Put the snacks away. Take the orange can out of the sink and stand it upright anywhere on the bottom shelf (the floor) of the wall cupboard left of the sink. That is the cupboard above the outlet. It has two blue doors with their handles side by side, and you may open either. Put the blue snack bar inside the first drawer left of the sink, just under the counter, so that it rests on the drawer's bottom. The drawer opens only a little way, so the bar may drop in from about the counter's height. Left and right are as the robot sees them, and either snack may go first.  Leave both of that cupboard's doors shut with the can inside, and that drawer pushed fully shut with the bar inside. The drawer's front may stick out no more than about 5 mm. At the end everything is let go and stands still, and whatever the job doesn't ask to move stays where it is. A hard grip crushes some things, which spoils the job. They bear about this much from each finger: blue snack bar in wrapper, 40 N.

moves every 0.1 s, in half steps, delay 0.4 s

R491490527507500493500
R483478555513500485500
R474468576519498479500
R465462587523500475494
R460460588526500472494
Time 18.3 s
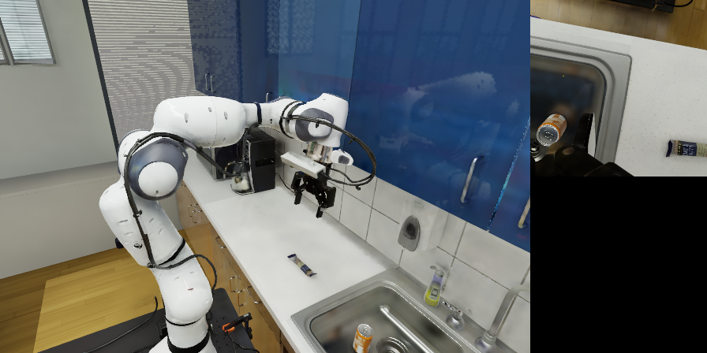C525 R533624444483598492437496578087e440559391

R460460585527502473495
R460462583527502473500
R461464581526502475500
R464466581526502475500
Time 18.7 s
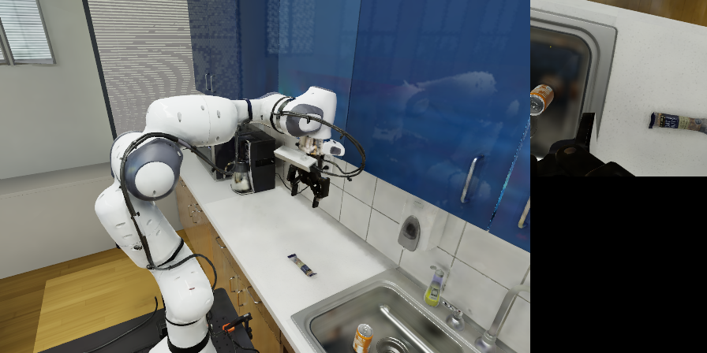C525 R531620455492600499435496576083e437559389

R463466582527502476493
R464466584527502476493
R464466581527502476495
R464466581526502475500
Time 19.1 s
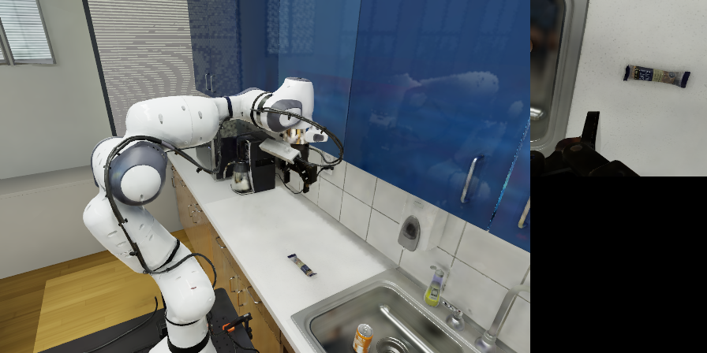C525 R526614468505599511434495575081e430561386

R464464581526500475500
R464464581524500476500
R466464580526500478494
R467464581526502478494
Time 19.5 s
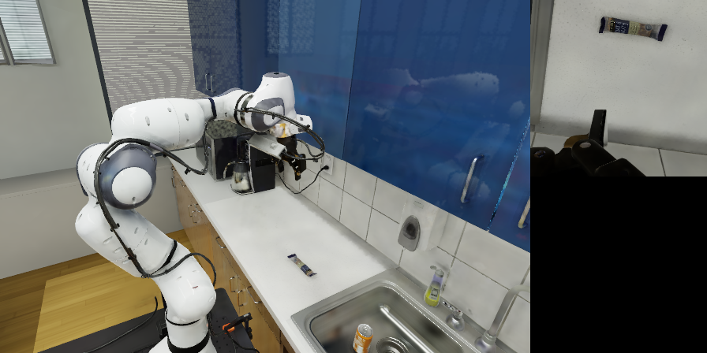C525 R522609480516596521433495574073e425562383

R468464579526502478495
R467464581526500478500
R467464581527500476500
R468464579526500478500
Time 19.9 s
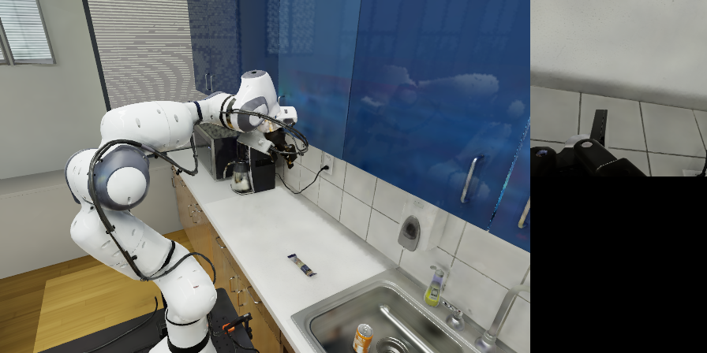C525 R517602495529590534431495573069e421563382

R468464579524500476493
R470462578524502476493
R477462576524502473495
R482462576523502472500
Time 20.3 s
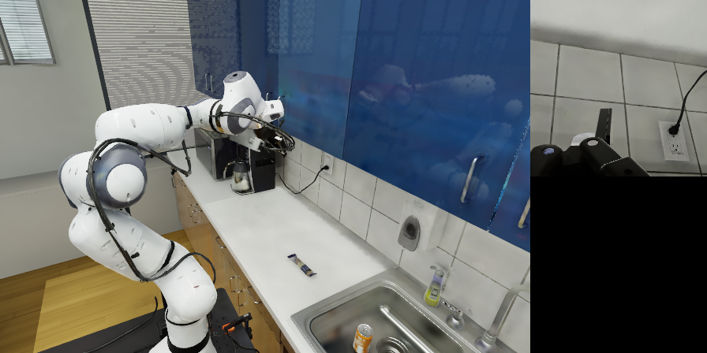C525 R513597508539581545430494571067e419564382

R484462577523502472500
R485462579521502473500
R484462583521502473494
R486460584521502473494
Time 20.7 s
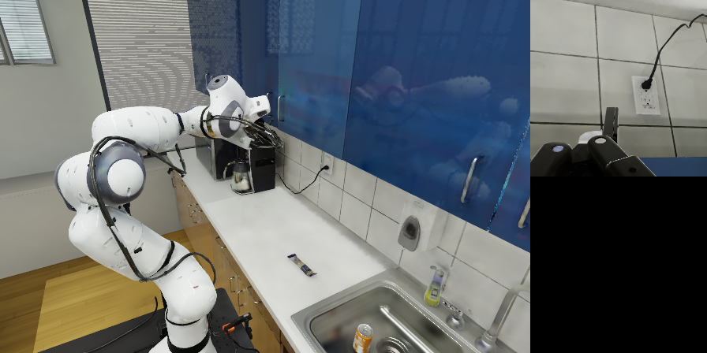C525 R506591521547569555428493569060e416565384

R486458587523502475495
R486454590523502475500
R485452591523502475500
R483450593523500475500
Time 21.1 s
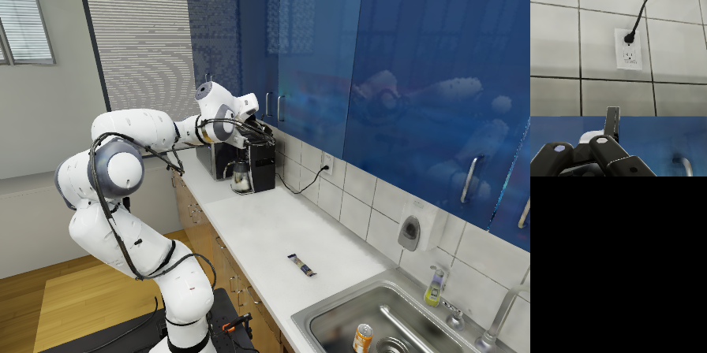C525 R502586533555556563427495568056e414565389

R483448593523500475495
R483448590524502473495
R484448583523502475494
R486454571520504475500
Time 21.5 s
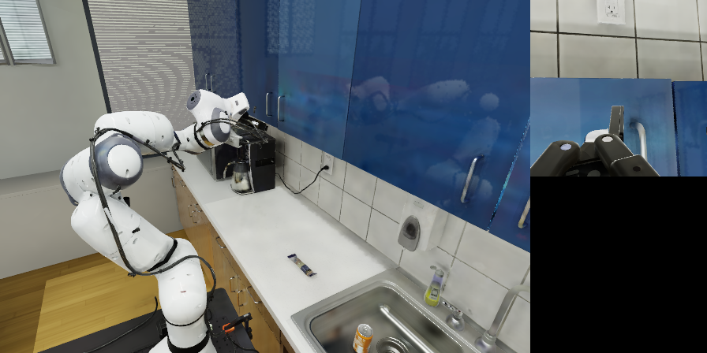C525 R497581546561541568426496568054e410567398

R489460560517504478500
R493468540512504484500
R494470533511504485500
R494472530509502487500
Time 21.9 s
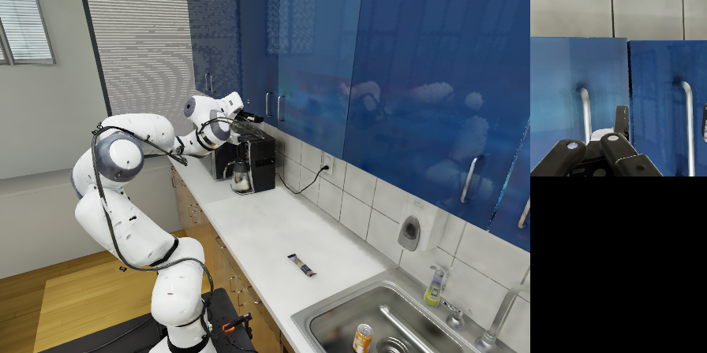C525 R494575559563526573425496566047e406571410

R496472531509502487500
R499476528508502488500
R500478527508502488500
R498478526508502491500
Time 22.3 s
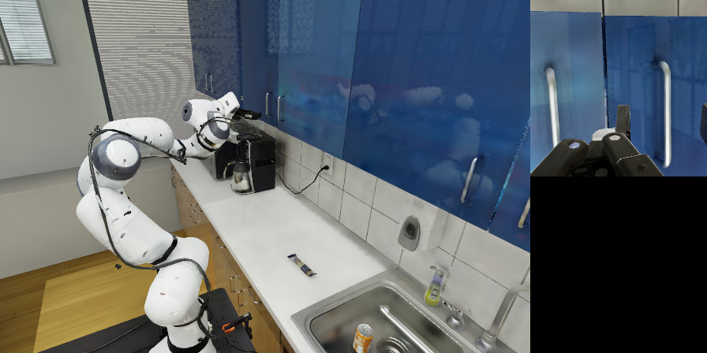C525 R492573564565519574425497566047e403575417

R498478526508502491500
R497478524508502491500
R498482520507502493500
R501484514505502494500
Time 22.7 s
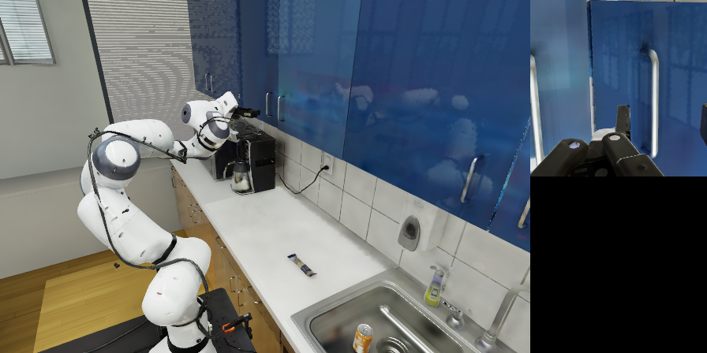C525 R490571568565514575425498566047e401578421

R503486511505502494500
R503488508504502496500
R503488508504502496500
R503488508
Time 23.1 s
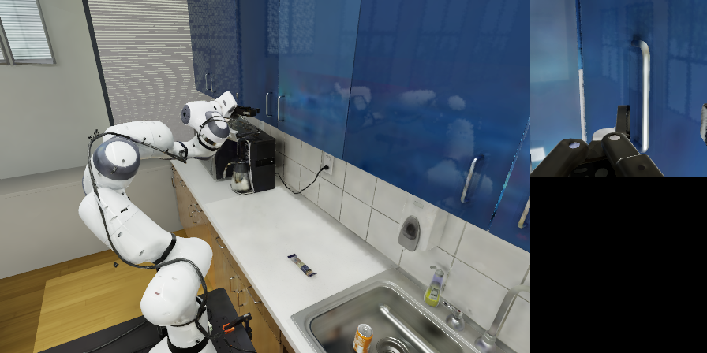C525 R490569570565511575425499566047e400579424

R503490508
R503494506
R500496503
hold
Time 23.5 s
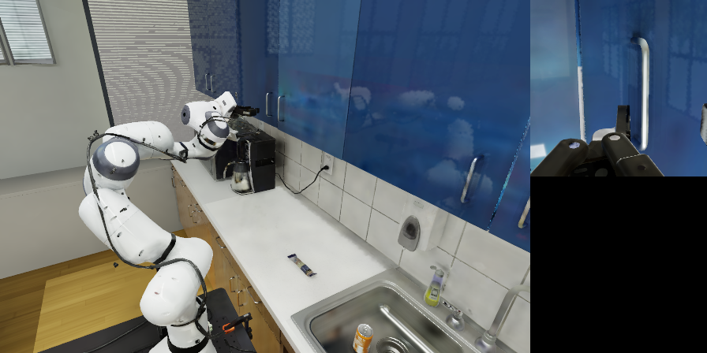C525 R490569571566510575425499566047e400580424

hold
hold
hold
hold
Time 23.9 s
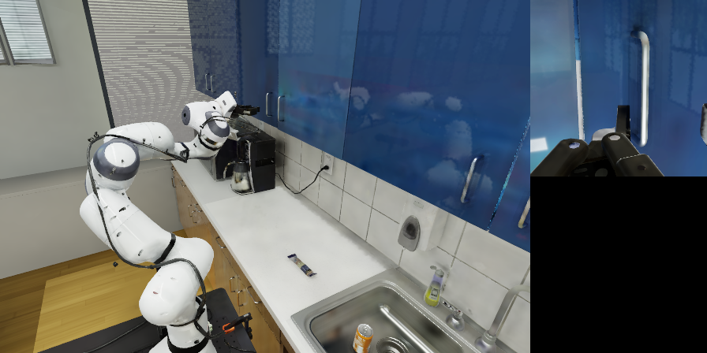C525 R490568572566508574425500567047e399581426

R522500520
R544500540
R556500554
R561496561
R558492561
R545488554
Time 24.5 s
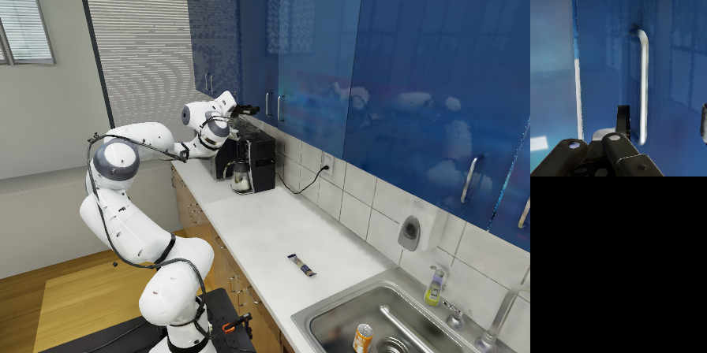C525 R491568572567507574426500567047e400582428

R534488549502494504500
R520486537500494503500
R510488528500494503500
R501488517500496503460
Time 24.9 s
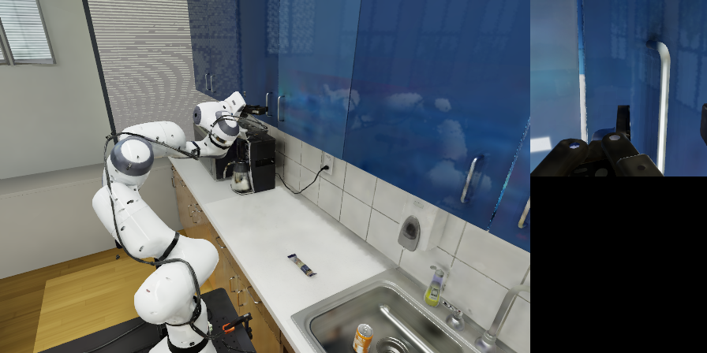C525 R500569580568507573427501568047e406583437

R496490510500496503460
R492490506499496501460
R493492505499496501466
R494494503497496503475
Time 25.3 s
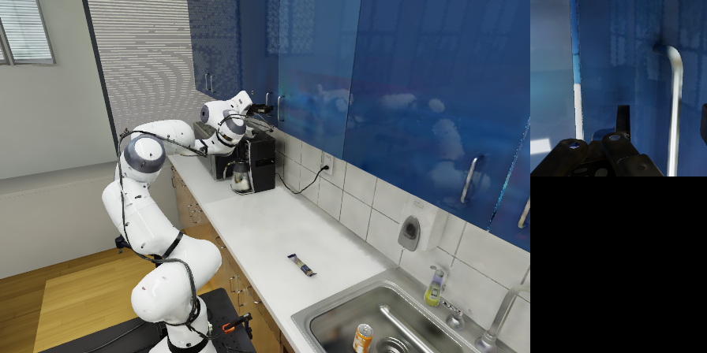C525 R505569585568507573427500568047e411583441

R496494502497496503485
R500494500497498503494
R500494500499498501494
R500494500499498501494
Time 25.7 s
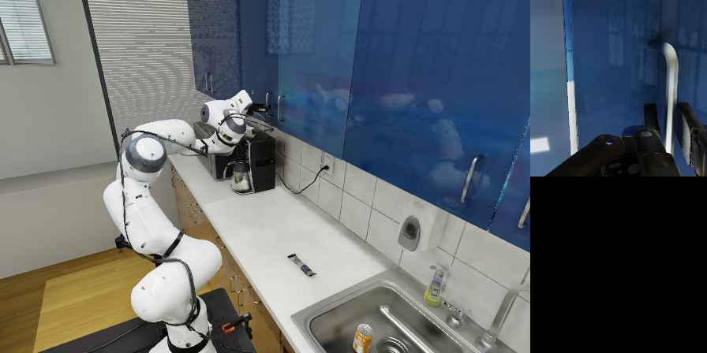C525 R505568586567507574426500567011e412583442

R500494500
R500494500
R500494500
R500494500
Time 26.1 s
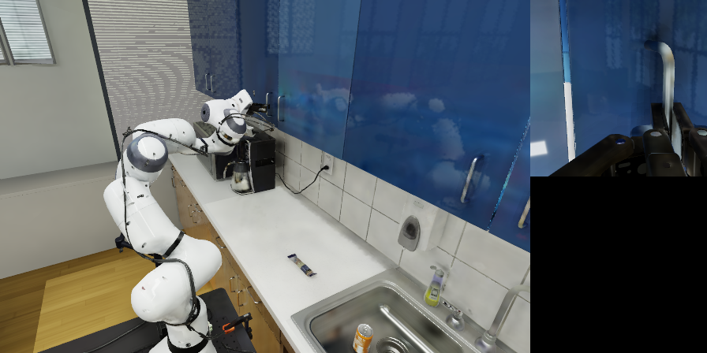C525 R504568586566508574426499567007e413582441

R500494500
R500494500
R500494500
R500494500
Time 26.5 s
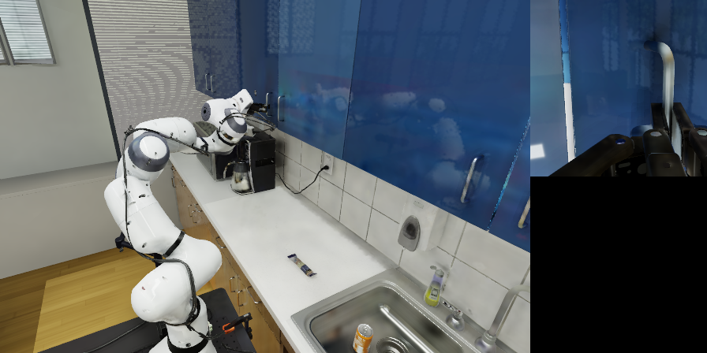C525 R504569586566509575425499566007e414581441

R500494500
R500494500
R478494491501504499494
R458494484
R431494475501506499494
R406494466503508497494
R396494465504508496494
R387494467505508494494
R383494472507508493494
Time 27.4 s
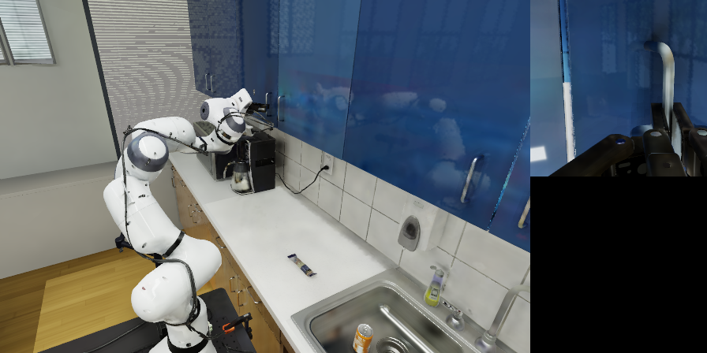C525 R504569586566510574425499567007e413581440

R383494474507508493494
R381494479507508493494
R377494483508506491494
R382494487508506491494
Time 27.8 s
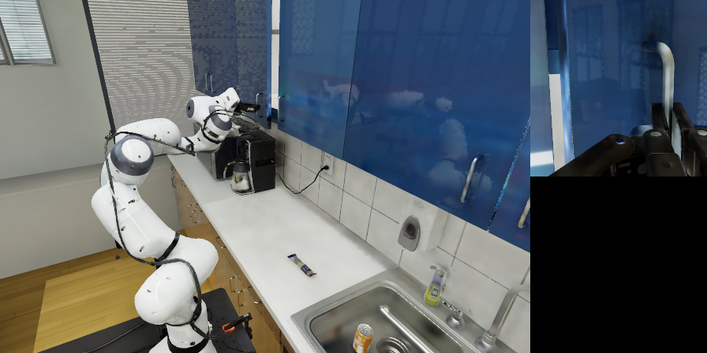C525 R492569581569513571428499570007e404583434

R379496493508506491494
R381496497507506493494
R385496501507506493494
R388496504507506493494
